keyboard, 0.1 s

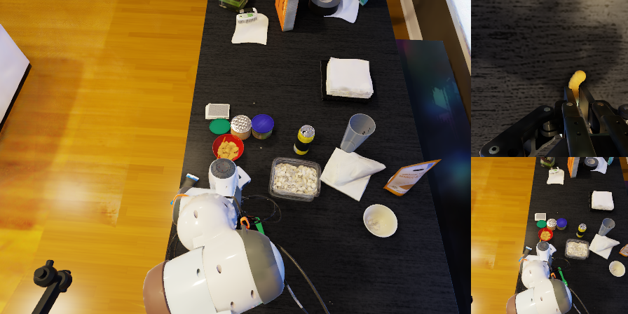R -36 1124 365, 0 100 0, -100 0 6, 11. Camera 1137, 0 89 45, 100 0 0

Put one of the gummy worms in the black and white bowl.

> d2 r9 x11
